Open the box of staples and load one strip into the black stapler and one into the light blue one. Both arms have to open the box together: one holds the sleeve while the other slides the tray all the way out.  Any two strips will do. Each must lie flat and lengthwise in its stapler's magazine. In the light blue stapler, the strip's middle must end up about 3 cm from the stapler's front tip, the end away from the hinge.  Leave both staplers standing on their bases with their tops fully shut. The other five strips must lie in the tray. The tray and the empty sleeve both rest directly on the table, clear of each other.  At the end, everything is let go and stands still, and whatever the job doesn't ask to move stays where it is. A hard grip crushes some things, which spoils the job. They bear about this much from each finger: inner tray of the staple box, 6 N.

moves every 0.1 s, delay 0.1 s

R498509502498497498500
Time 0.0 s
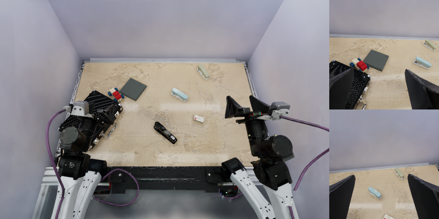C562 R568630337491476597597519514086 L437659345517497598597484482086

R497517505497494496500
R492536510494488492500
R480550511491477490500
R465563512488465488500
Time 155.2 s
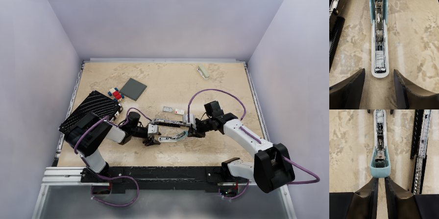C562 R530715332424565500501500600009 L496732332592540495496496400049

L503499501502496499500
L500500501502497500500
hold
hold
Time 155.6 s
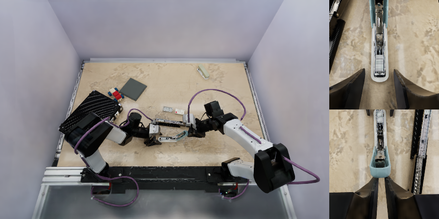C562 R530715332424565500501500600009 L497732333592540497498497400049

hold
L500499499501499499473
L500498500501499499473
L501498501501499499481
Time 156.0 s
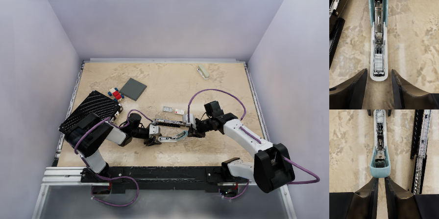C562 R530715332424565500501500600009 L497732332592540498499497400035

L501498501501500499494
L501498501501500499494
L501498501501500499494
L501498501501500499504
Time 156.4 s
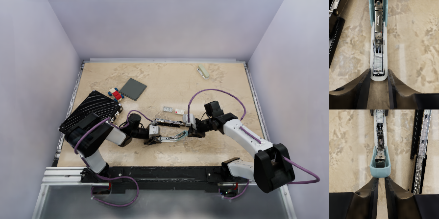C562 R530715332424565500501500600009 L497732332592540499500497400029

L501498501
R499494500500499500500
R498488501500497500500
R492484501
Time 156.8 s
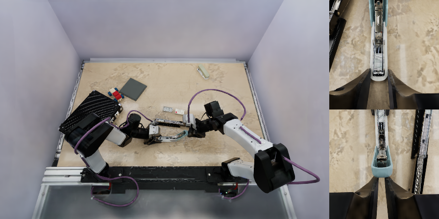C562 R531716331425566499500502600009 L497732332592540499500498400029

R486480504
R480479505503499501500
R478480506
R471480507
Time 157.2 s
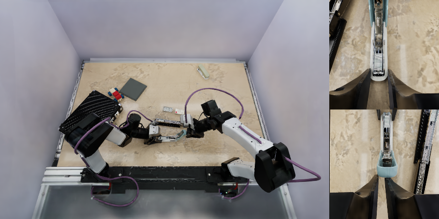C562 R527713330426567495496502600009 L497732332592539499500498400029

R465480510502503502500
R459483513503504503500
R457486515503504503500
R456491516504505504500
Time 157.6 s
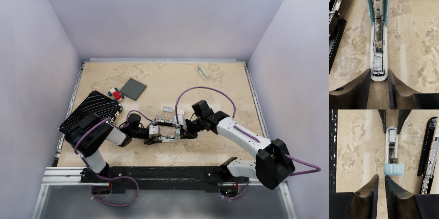C562 R519712327427568492493505600009 L497732332592539499500498400029

R455494517505506505500
R459496518506506505500
R464496519506506505500
R474492520506506506500
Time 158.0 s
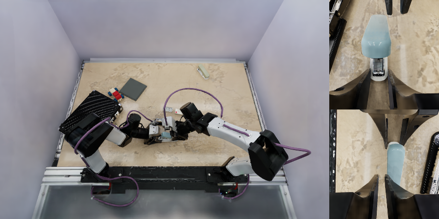C562 R509715327428569491493506600009 L497732332592539499500498400029

R481487520506505506500
R485484518506504506500
R488484516505503506500
R488484515505503505500
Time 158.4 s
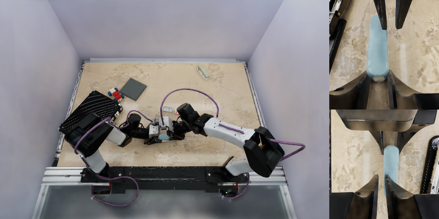C562 R506717328428569494496505600009 L497732332592539499500498400029

R489485514505503505500
R490486513504502505500
R493491508503502504500
R497495504
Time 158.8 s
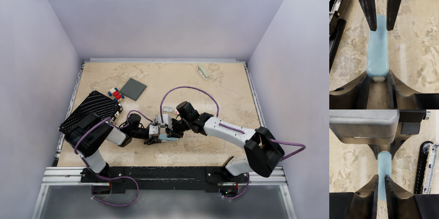C562 R504714331425567497497501600009 L497732332592539499500498400029

R499498502
R501500500
hold
hold
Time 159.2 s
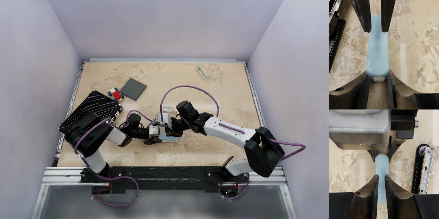C562 R503713332424565499498500600009 L497732332592539499500498400029

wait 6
L500500500500500500522
L500500500500500500522
L500501500500500501517
hold
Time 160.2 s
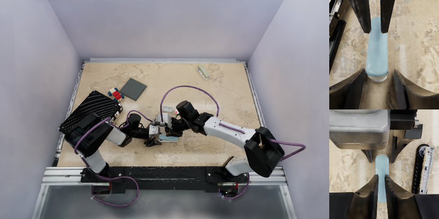C562 R503713332424565499498500600009 L498732332592539499499498400050

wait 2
R501501499
R509499501500500500538
R516497504500501502538
R536498510500503506527
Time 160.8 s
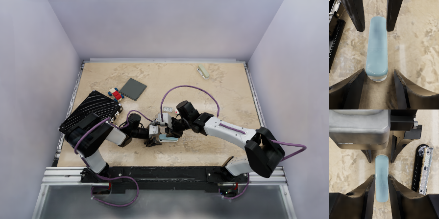C562 R503712332424565500499500600033 L497732332592539498499498400050

R551501514499503509500
R566504516499503512500 L491495501500499500511
R571503516500501515500 L482489502501499500511
R572502513500499517500 L471476502501500500508
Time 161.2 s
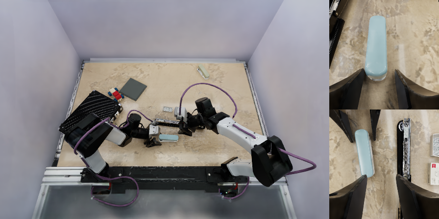C562 R522713341420559511513498599047 L497731332592540498499498400056

R571501510500497519500 L462469498
R558505504500494519500 L464469508496505501500
R547505504501493520500 L471472521494509502500
R521506498503492516500 L475488543492514502500
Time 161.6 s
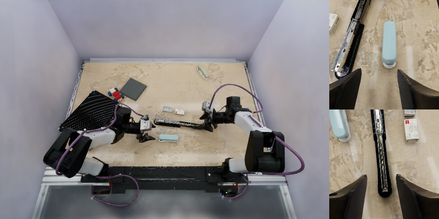C562 R549717350416550519523501597047 L488717339593537504502506400061

R502508493503492513500 L473504551490517503500
R490501490503493510500 L474530537488516502500
R489497492501495509500 L478542519488515501500
R490497492498497508500 L487542492489512498500
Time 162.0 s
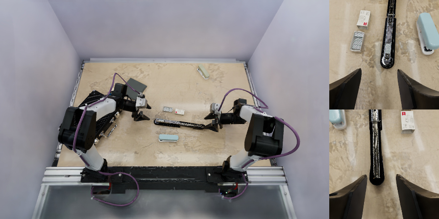C562 R555720351412544517518497598047 L481716363591542496493506400061

R490497491496498508500 L495535485491508497500
R491497491495499508500 L499520484494505496500
R491497491495499508500 L500510488495502495500
R492498492495499507500 L500507488494501495500
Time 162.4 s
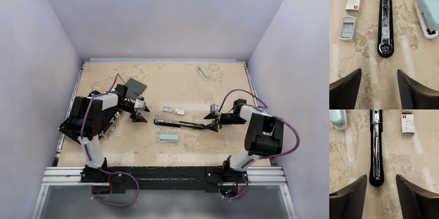C562 R554720350411542516516496599047 L479725363589543488485503401061

R494498494496500505500 L500507488493501496500
R496498496498500502500 L500507488493501496500
R498498498 L500508488492500496500
L499507488492500497500
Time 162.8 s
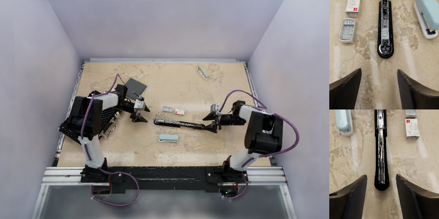C562 R552719349409538515516500599047 L479725363590541487484504401061

L500506489494500498500
L499503493496500499500
L499501497
hold
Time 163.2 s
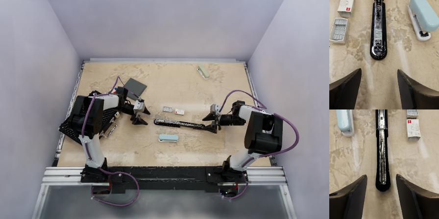C562 R552719348409538514516501599047 L479726360591538484483498401061

hold
hold
hold
hold
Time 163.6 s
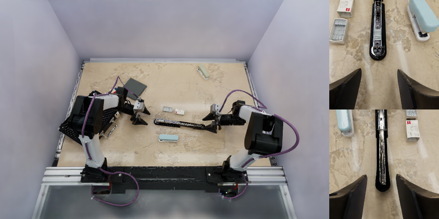C562 R552719348409538515516500599047 L479726360591538484483498401061

hold
hold
R501510501 L508506501
R502517501500499500500 L517511501
R503525501 L526515500
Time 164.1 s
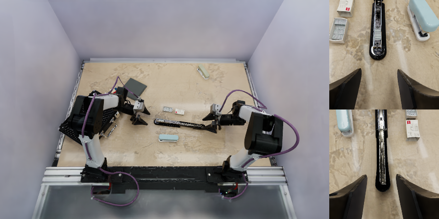C562 R552719348409538515516500599047 L479727360591538484484497401061

R503531501 L532514501
R503531502 L532510502
R503527503503499499500 L529506506503498501500
R504519505504499499500 L519504509503497501500
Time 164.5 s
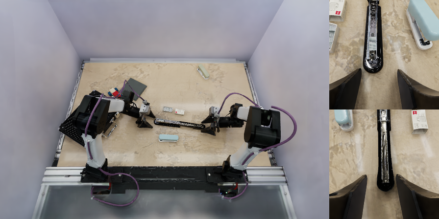C562 R552727347408538513515505599047 L487731357591537481482495402061

R503512505504499499500 L511503510503496502500
R503508503504499499500 L505502510503496502500
R503506503503500499500 L503502508502497503500
R503506502 L503502507503498503500
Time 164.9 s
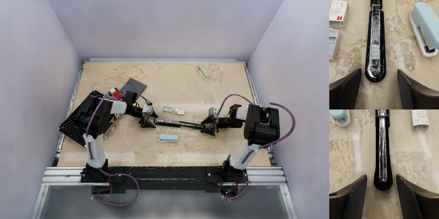C562 R552729348408538513515503599047 L490732358592536483483496402061

R503505501 L503502506503498503500
R502505500 L503501506503498502500
R502504500 L503500504
R501503499 L501499502
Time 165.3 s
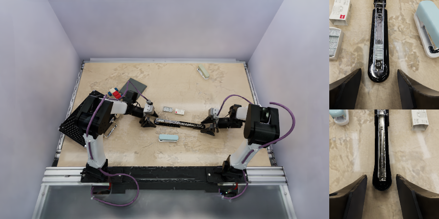C562 R552730348408538513514501599047 L491732359591538485485497401061

hold
hold
hold
hold
